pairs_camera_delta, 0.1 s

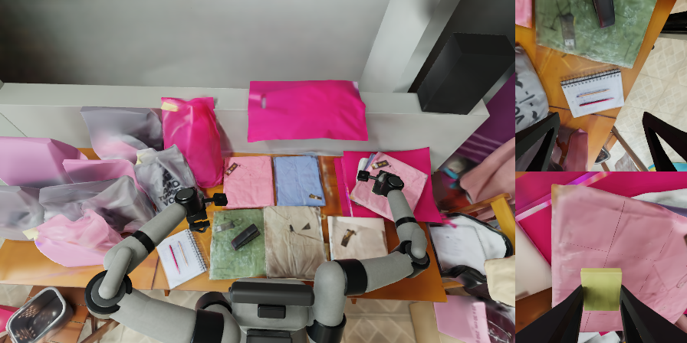R 529 79 1251, 12 35 93, 39 -88 28, 36. L -204 173 1019, 5 63 78, 29 74 -61, 87. Camera 1246, -1 -53 -85

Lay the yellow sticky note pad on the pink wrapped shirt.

R: position x=+14 y=-9 z=+5 rotation rx=+0.6 ry=+1.4 rz=+2.9 grip=-36 | L: position x=+0 y=+0 z=+0 rotation rx=+0.0 ry=+0.0 rz=-0.1 grip=+1
